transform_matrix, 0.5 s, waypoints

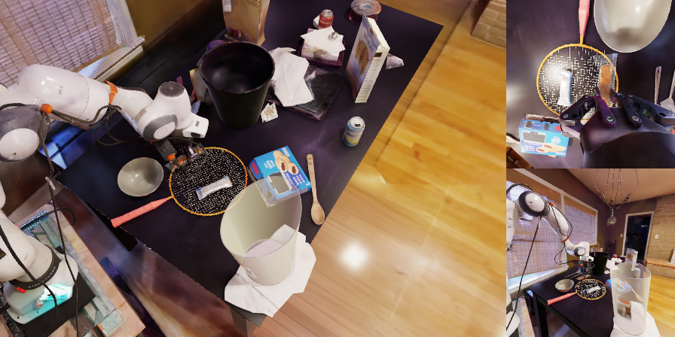R 563 30 108, -2 2 -100, 12 99 2, 26. Camera 236 -654 1174, 37 38 -85, 72 -69 0
matrix: -0.993 0.117 -0.020 0.563 0.117 0.993 0.025 0.030 0.023 0.022 -0.999 0.108; gripper: 0.026

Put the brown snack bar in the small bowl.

matrix: -0.980 0.198 -0.001 0.421 0.198 0.980 -0.003 0.118 0.000 -0.003 -1.000 0.109; gripper: 0.000
